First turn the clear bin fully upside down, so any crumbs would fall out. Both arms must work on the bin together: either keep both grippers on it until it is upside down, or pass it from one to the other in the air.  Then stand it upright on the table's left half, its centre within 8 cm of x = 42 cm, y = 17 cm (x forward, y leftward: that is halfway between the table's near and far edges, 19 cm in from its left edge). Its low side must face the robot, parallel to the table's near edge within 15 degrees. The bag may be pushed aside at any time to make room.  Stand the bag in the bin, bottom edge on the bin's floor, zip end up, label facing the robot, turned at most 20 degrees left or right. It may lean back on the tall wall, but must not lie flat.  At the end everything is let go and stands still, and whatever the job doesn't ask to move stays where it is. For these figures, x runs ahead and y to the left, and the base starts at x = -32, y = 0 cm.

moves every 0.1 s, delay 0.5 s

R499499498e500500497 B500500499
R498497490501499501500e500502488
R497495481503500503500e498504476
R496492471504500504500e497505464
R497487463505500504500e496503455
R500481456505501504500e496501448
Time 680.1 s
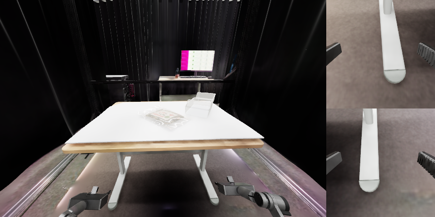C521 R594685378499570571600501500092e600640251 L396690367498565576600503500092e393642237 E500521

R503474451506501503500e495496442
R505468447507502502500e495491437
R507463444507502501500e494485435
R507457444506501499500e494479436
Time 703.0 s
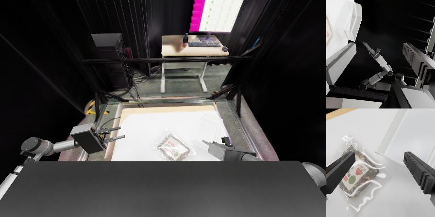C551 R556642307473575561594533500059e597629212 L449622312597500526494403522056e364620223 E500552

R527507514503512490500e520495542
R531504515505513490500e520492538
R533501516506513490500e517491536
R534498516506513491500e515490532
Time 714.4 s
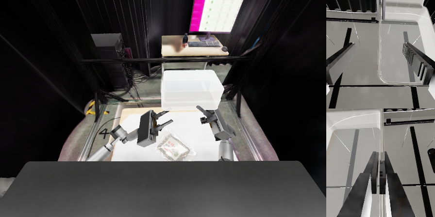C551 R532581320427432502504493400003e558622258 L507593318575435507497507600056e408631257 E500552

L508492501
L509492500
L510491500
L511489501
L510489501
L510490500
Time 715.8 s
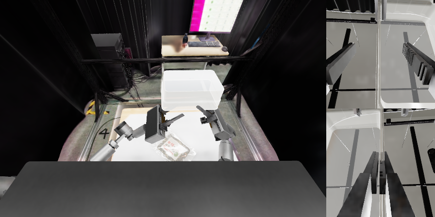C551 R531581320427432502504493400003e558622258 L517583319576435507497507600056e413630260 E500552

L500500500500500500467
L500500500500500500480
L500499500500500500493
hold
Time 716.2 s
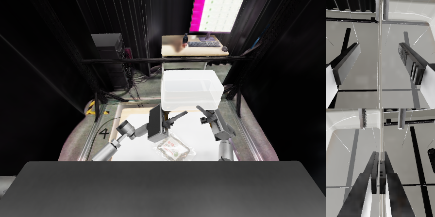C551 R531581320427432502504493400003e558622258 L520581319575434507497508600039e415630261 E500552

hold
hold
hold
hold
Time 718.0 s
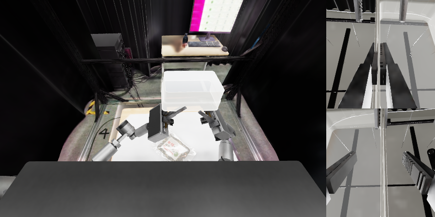C551 R532581320427432502504493400055e559623258 L520581319575435507497508600002e415630261 E500552

hold
R499511500500501494500e507503498
R500542501500504480500e526512494
R507577499500505465500e546520489
R519597494499504458500e558520485
R529593490499502461500e555515484
R525564491499501473500e538508488
R512526496499500489500e516502494
R502505498
hold
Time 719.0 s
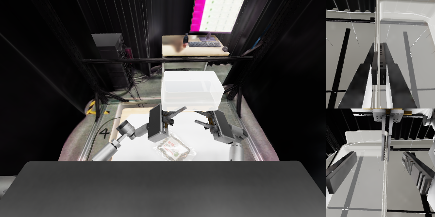C551 R534603320408462507495494400055e570627255 L520581319575435507497508600002e415630261 E500552

hold
hold
R496503500499500498500e499500499
R485515499496498493500e496500497
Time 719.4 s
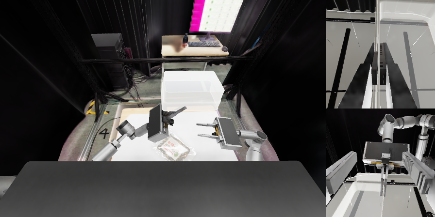C551 R541625317401493508492495400055e584631251 L520581319575435507497508600002e415630261 E500552

R472530496493497486500e492500495
R463543493492496480500e488500491
R460551490492496475500e486500489
R463556488493497471500e485500487
R468555489497499470500e484499486
R475550492501500471500e484499486
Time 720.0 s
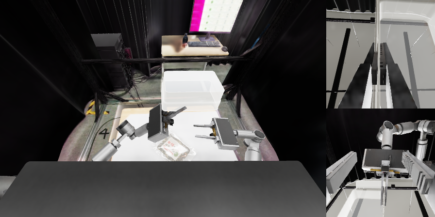C551 R537630317400501506493492401055e583631250 L520581319575435507497508600002e415630261 E500552

R482541496504500473500e485498487
R489531501506501477500e487498489
R493520504507502481500e489498489
R495511504507502486500e491498491
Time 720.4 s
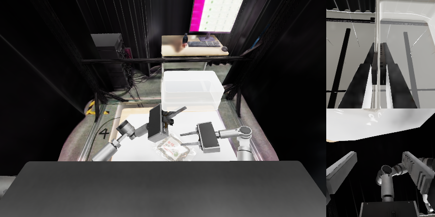C551 R521652313408539500493483402055e577631246 L520581319575435507497508600002e415630261 E500552

R497505503505501493500e495499494
R499502501e498499498
hold
hold
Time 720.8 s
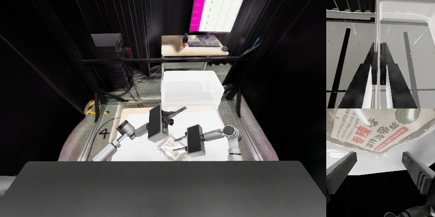C551 R514669312429570505487493401055e572631241 L520581319575435507497508600002e415630261 E500552

hold
hold
L500501500501500501499e499499501
L500503499504499502499e498499502
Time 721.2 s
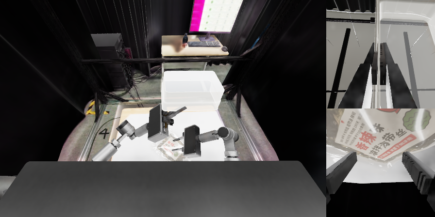C551 R513671313436576510485500401055e570630238 L520581319575435507497508600002e415630261 E500552

L499505498507497503499e495499503
L498508497511495504499e492499503
L497512495514493506499e490499503
L496514495517492507499e488499503
L495517495521491508499e487499505
L494520495524491509499e485498506
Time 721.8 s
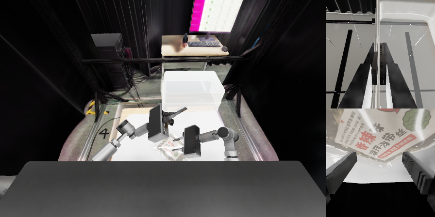C551 R513671313436576510485500401055e570630238 L520582318576436506496503600002e415630261 E500552

L492524495526491510499e483497507
L490526496529490510499e481497507
L489528497531491510499e480496507
L487531498532492511499e480495508
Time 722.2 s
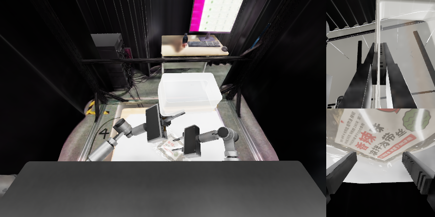C551 R513671313436576510485500401055e570630238 L519587316581442500486480597002e411630263 E500552

L484533500534492511499e478495507
L481535502536493511499e477494507
L478535504537494512499e477493508
L476536507537496512499e477492508
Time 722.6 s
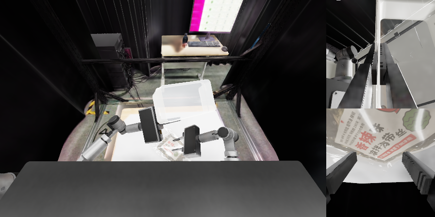C551 R513671313436576510485500401055e570630238 L516598314589456491478440577002e403629266 E500552

L473536509537498512499e478491508
L470535511537499512499e478490507
L467535513537501512499e477490507
L465533514536503512499e478489507
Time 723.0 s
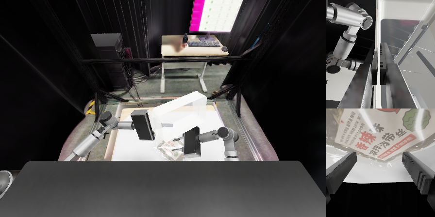C551 R513671313436576510485500401055e570630238 L508612314596478484484407533002e394627269 E500552

L463530516535504512499e479489506
L461528517533505512499e479488505
L461526518531506512499e480488504
L461523519529506512499e481488504
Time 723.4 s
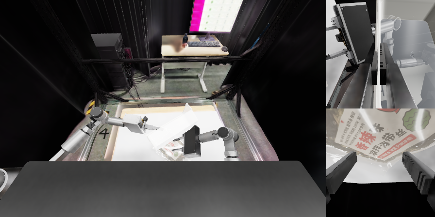C551 R513671313436576510485500401055e570630238 L497628318598505481501403477002e385623272 E500552

L461519519527507512499e482488503
L462516518525507512499e484489503
L464513517522507511499e486490502
L466511515519507510499e488490502
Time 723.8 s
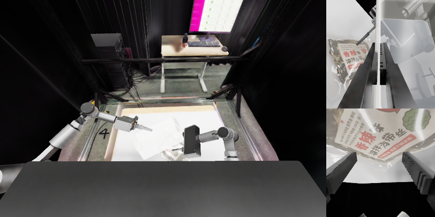C551 R513671313436576510485500401055e570630238 L481641324594531484512429430002e376618274 E500552

L470508514516506509499e489491502
L474506512513506507499e491492502
L479504510510505506499e493494502
L485502508507503505499e495495501
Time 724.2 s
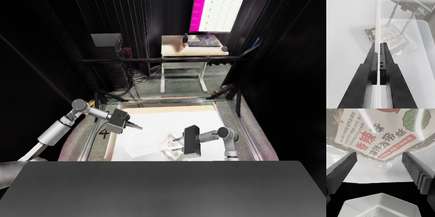C551 R513671313436576510485500401055e570630238 L465649331585551491511465407002e369614275 E500552

L491501505504501503499e497497500
L496500502e498499499
hold
hold
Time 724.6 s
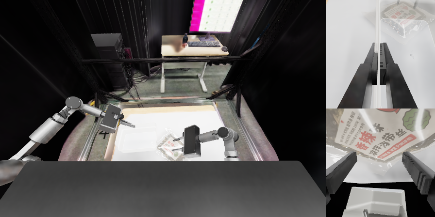C551 R513671313436576510485500401055e570630238 L453652336578562495504488401002e365611276 E500552

hold
hold
R500505500
R499511501
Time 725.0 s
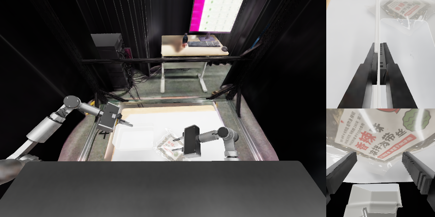C551 R513671313436576510485500401055e570630238 L450653338576565497503493400002e364610276 E500552

R499514501
R499513501
R500507500
R500503500
R500505500
R500508500
R500508500
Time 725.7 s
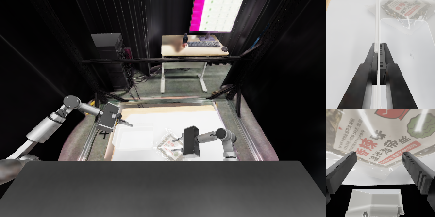C551 R513675313436576510485500401055e570630238 L450653338575566497503493400002e364610276 E500552

R500507500
R506504502
R512501503
R511501503500500499500
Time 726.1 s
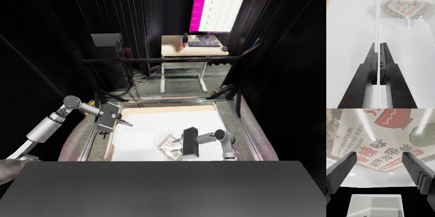C551 R513678313436576510484500401055e570630237 L450653338575566497503493400002e364610276 E500552

R511501503
R513501504
R511501504
R511501504
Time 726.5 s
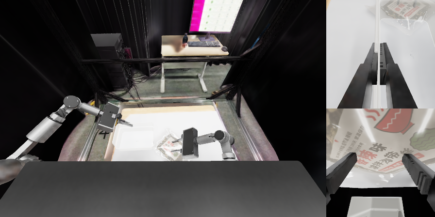C551 R513679314435575510485500401055e571631237 L450653338575566497503493400002e364610276 E500552

R513500504
R510500503500501499500
R511501503
R514501504
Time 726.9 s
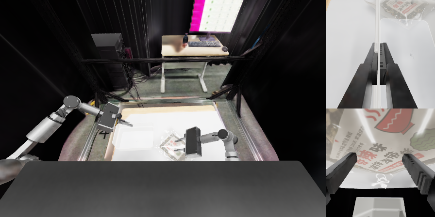C551 R517679315435576510484500401055e573631239 L450653338575566497503493400002e364610276 E500552

R511501503
R510501503
R513500504
R511500504
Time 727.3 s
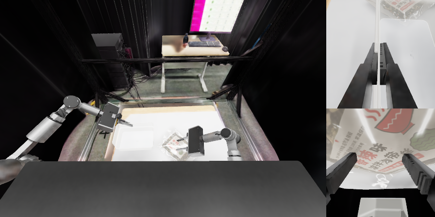C551 R521679316436576510484499401055e575632240 L450653338575566497503493400002e364610276 E500552

R511501504
R513501504500501500500
R510500503
R510500503
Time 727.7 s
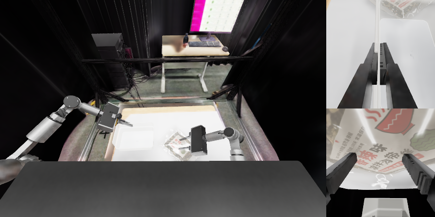C551 R526679318436576510483499401055e577632241 L450653338575566497503493400002e364610276 E500552

R512501504
R511501503
R506498502
R503497501
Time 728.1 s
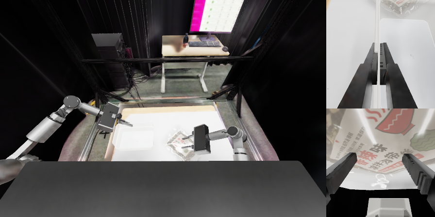C551 R530679319436576511483499402055e580632242 L450653338575566497503493400002e364610276 E500552

R502492500
R502487500
R502490500
R504490500
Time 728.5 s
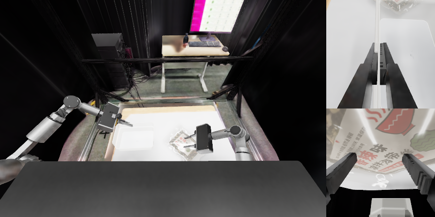C551 R534679320436576511482499402055e582632243 L450653338575566497503493400002e364610276 E500552

R506488500
R507487501
R506488501
R503493500
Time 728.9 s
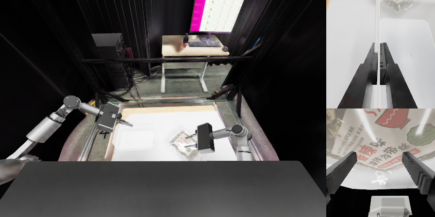C551 R535677320436576510483499401055e582632244 L450653338575566497503493400002e364610276 E500552

R500498500
hold
hold
R506498500 L500506500
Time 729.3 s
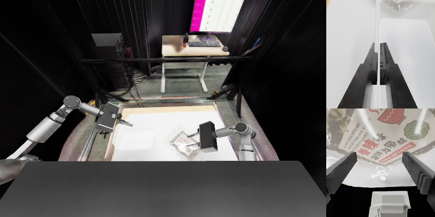C551 R537672320437577510483499401055e583632245 L450653338575566497503493400002e364610276 E500552

R512496500 L500512500
R514495501 L501513500
R508497501 L501508500
R508497501 L500508500
R512496500 L500512500
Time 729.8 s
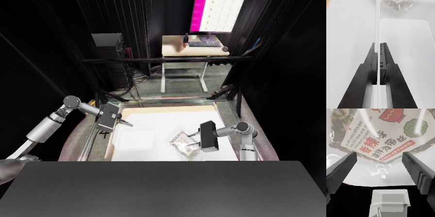C551 R538671320437577511483499401055e584632246 L450653338575566498503493400002e364610276 E500552

R514496500 L500514499
R513496501 L500513499
R513495501 L500510500
R514495501 L501507500
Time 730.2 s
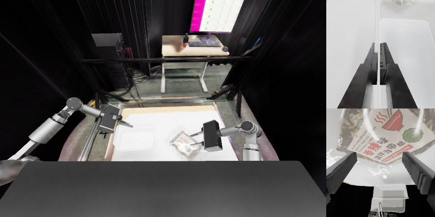C551 R542670320437577511482499402055e586632247 L449657339575566498503493400002e364611276 E500552

R514495501 L501506500
R513496500 L500506500
R509497500 L500503500
R505498500
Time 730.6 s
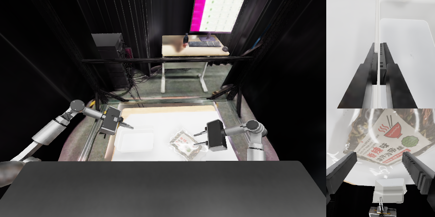C551 R548668320437577510482499402055e589632248 L449663339575566498503493400002e366612275 E500552

R502499500 L500500500500500500540
L500500500500500500540
L500500500500500500540
L500500500500500500531
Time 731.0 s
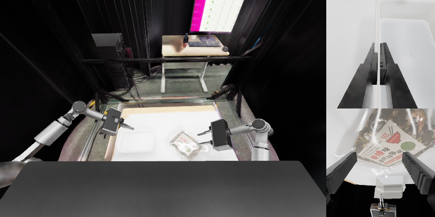C551 R553667321437577510482499402055e592632249 L449665339575566498503493400002e366613275 E500552

L500499500500500500518
L500499500500500500505
hold
hold
